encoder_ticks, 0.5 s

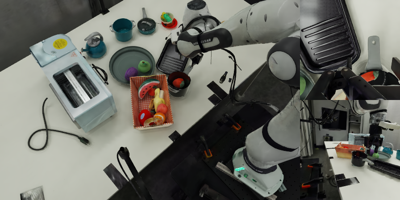R joints -26 10 15 -129 -6 138 -107, 519 -110 124, -3 -2 -100, -98 -17 3, 67. Camera 113 469 1059, 35 -29 -89, -65 -76 -1
1746,2160,2220,578,1984,3614,830,67

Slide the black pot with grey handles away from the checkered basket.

1726,2119,2225,512,2025,3664,771,67
